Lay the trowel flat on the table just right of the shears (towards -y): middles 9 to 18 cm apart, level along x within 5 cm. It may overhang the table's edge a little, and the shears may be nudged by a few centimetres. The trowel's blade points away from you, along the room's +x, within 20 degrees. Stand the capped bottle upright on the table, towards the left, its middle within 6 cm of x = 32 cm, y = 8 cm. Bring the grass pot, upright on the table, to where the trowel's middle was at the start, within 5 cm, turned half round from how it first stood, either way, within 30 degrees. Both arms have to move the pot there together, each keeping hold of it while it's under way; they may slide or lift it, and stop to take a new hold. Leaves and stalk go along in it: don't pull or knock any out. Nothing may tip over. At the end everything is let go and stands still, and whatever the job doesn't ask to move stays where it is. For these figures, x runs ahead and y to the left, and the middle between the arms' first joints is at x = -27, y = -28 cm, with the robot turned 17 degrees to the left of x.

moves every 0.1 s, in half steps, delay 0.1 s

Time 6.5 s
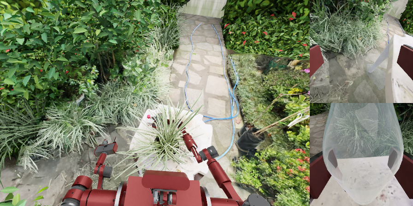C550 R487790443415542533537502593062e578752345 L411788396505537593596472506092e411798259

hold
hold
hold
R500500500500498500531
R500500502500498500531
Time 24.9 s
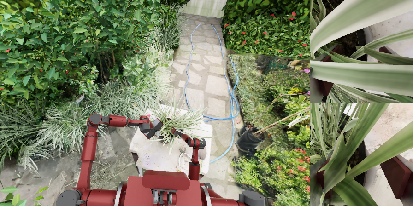C550 R549783414482570569589542480044e569782305 L508783404533594513430533437044e417684372

R502494502463476516500 L502494500519486543500
R502494504459474517500 L504496500521486547500
R500496502457474517500 L506500500521486549500
R500498502457472517500 L506502498521488551500
R500500502463474516500 L506504496519490547500
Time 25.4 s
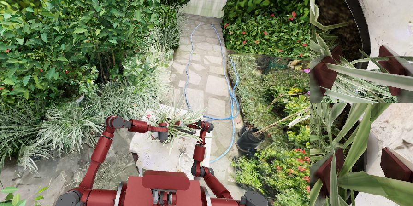C550 R549783414458585531586549483044e575768329 L508782405488594533429515432044e450676362

R498506502465476514500 L506504498517492543500
R498502504475482510500 L504506494510496531500
R498502500484488505500 L504508494505498520500
R500498500492494503500 L502506496503500510500
hold
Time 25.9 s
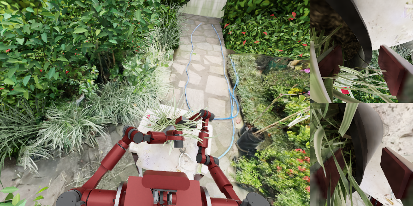C550 R548784415447584501583553486044e583756342 L509783404460582541431502428044e474687350

hold
hold
hold
R500500500500500500460 L500500500500500500460
R500500500500500500460 L500500502500500500460
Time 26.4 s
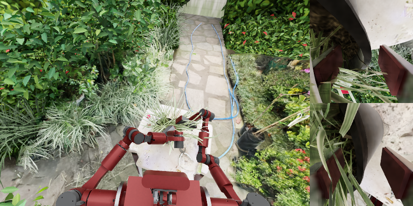C550 R549784415446584501583553485031e583755343 L508783404459581541431501428031e475688349

R500500500500500500481 L498498500500500502481
R500500500502500500486 L504500502500500500490
R500500500502500500486 L500500498500500500490
R500500500500498500486 L500500500500500500489
hold
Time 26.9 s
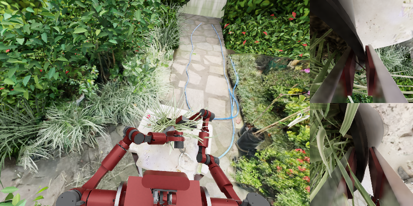C550 R549784415446584501583553485014e583755343 L508783403458581541430500428011e475687349

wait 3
R500492500 L500492500
R500484500 L500484500
R500480498500506500490 L498480506500506500490
R500474498500512500490 L495474514500512500490
R498478496500520500490 L492476527500522500490
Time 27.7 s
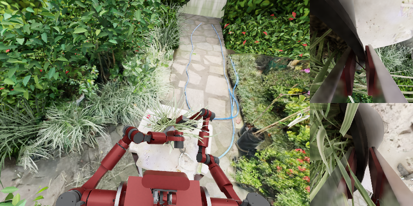C550 R549781414447585501583552482014e582755343 L508781403460582541429500430011e473685350

R496482496502526500490 L490480535500528500490
R492486497502534502490 L489484547500536500490
R490490497500540502490 L490486557500542500490
R488494499500542500490 L490490565500544502490
R486498503502544500490 L492496569502546502490
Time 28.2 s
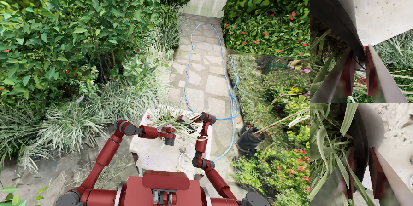C550 R548777413450585518574552457014e574760336 L506777415474582552411500455011e462676356

R484500507502544500490 L497498572502546500490
R481498511500544500490 L499496576500546500490e430508539
R479498519500542500490 L503496580500544500490e432518537
R477498522502542500490 L505498582500544500490
R478498528502542500490 L509500582500544500490
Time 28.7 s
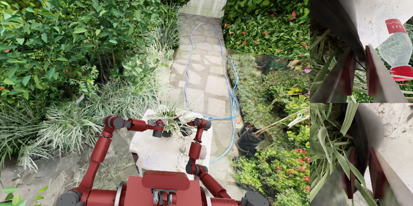C550 R544777416463585537548552429014e563762328 L506777435498582558400500497011e446677365

R476498532502542500490 L516500583500544500490
R476498536502542500490 L517500583500542498490
R476498538502538500490 L519500579500540498490
R480500535502532498490 L520504567500534498490
R484502533500526498490 L520508555500526498490
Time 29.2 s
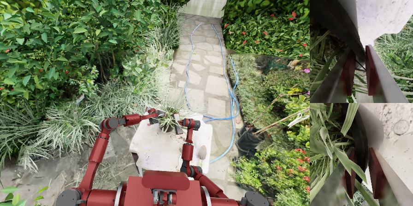C550 R538778425481585549516552416014e554759324 L511777457521582553407500537011e437691370

R488508525500516498490 L514514537498518498490
R491510517502510498490 L510516525498512498490
R497512508 L507516512500506500490
R500512502 L504516500
R500510500 L502510500
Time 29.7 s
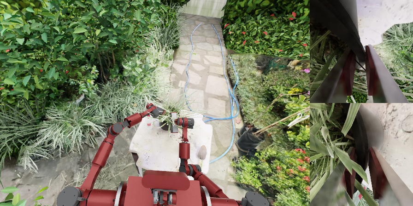C550 R535781429489585551506552415014e552756325 L513780465529582550413501549011e441705370

R498508502 L502508502
R498508502 L502510500
R500508502 L500510500
R500510502 L500508500
R500510500 L502508500
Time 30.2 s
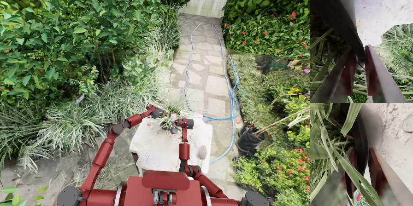C550 R535783429488585551507552415014e552757324 L513782466529582550413501549011e441706369

R500506500 L502504500e496516500
Le496512500
hold
hold
hold
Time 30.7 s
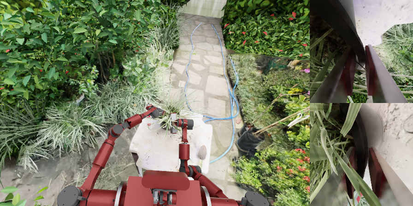C550 R535783429488585552507553415014e552758324 L513783466529581550413500549011e441708369

R500498500500502502536 L500500500500500500540
R502498502500502502536 L500500500500500500539
R500502500500500500519 L500500500500500500521
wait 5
R502492496 L500490500
R501482490 L500482500
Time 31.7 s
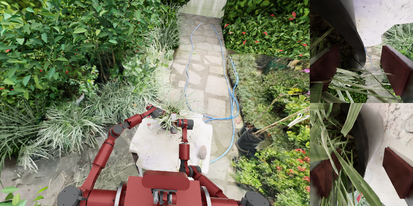C550 R535783430488584552507553416049e552758323 L513782466529581551413500549050e441707370

R501468482 L500464498
R502458476 L500450496
R527450454497502488500 L501440460488498499500
R552446434497504478500 L501436424476494498500
R575468429496504466500 L502442404470494498500
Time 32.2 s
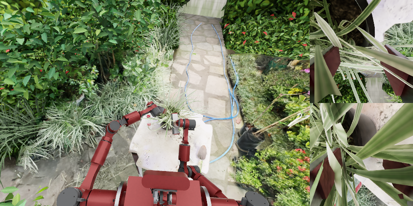C550 R539773421494586551509552415049e550757322 L514771459529584545413504548050e437698371

R591490428495504458500 L503454394466494498500
R593488422490500465500 L504460385466496498500
R587480418484496471500 L504466383466496496500
R595484426486506467500 L502468384466496496500e464482504
R602492435492516462500 L502468386466498494500e466490504
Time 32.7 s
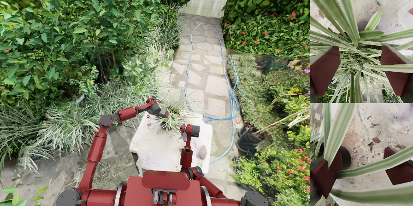C550 R563767400523587543525538411049e553763320 L516760428529594517411521540050e429685371

R608496439493518458500e531538486 L504468385466500494500
R608500441495516456500e535544480 L504468383468500494500
R602500443495516458500 L505470387469502492500
R597500446495514458500 L503472398471502492500
R570500461496510470500 L501480428480500495500
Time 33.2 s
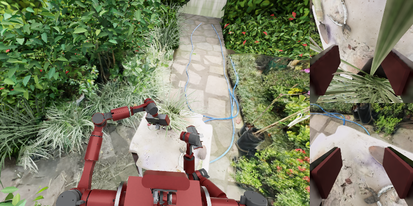C550 R591766384561572532523523405049e563773317 L517753397535593488413537531050e421682372

R544502475497506482500 L501488454486502497500
R521502489499502490500 L501494478492502499500
R506500498 L500498496
hold
hold
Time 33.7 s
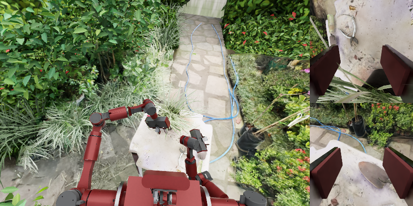C550 R599766379571565529522518404049e569778314 L517750388537591479414542528050e418682372

hold
L493500482
L486498465498500500500
L472494438494502502500
L460494410492504503500
L453494397492504503500
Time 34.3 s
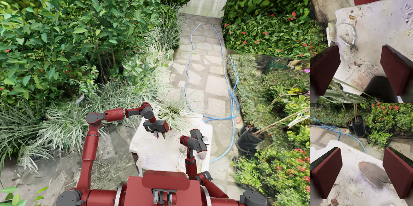C550 R599766379571565529522518404049e569778314 L513750377535590476413541528050e412681372

L449492389492504503500
L451492395492504503500
L454492403492504503500
L467494432494502502500e470502498
L479496457e482506499
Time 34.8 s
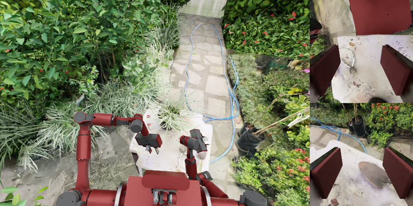C550 R599766379571565529522518404049e569778314 L500748350532589468413541528050e399677371

L491500479
L500500496
hold
hold
hold
